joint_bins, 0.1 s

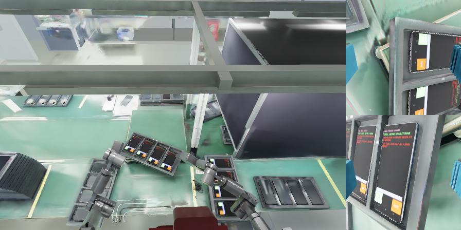R joints 153 -95 32 77 32 -72 -91, 540 -30 185, 57 44 -70, -19 -76 -63, 74. L joints -131 -81 117 -98 -8 101 -97, 584 378 203, 56 6 -83, 79 -35 51, 73. Camera -55 68 1220, 69 -4 -72, -3 -100 2

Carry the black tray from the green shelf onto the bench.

128 128 128 128 128 128 128 235 128 128 128 128 128 128 128 235
